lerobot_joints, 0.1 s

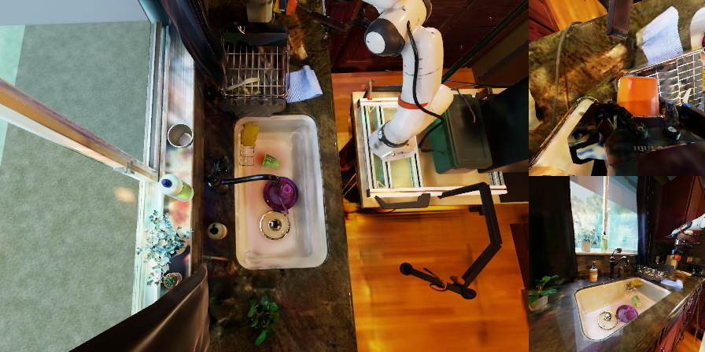R joints -50 35 3 -66 3 94 -32, 480 -509 254, -2 14 -99, 31 94 12, 68. Camera 569 446 1233, 0 -22 -98, -100 0 0
{"j1.pos": -50.2, "j2.pos": 34.9, "j3.pos": 2.8, "j4.pos": -65.5, "j5.pos": 2.6, "j6.pos": 94.5, "j7.pos": -32.1, "grip.pos": 76}

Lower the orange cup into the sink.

{"j1.pos": -49.6, "j2.pos": 23.1, "j3.pos": 6.1, "j4.pos": -84.2, "j5.pos": 4.2, "j6.pos": 99.4, "j7.pos": -38.7, "grip.pos": 31}
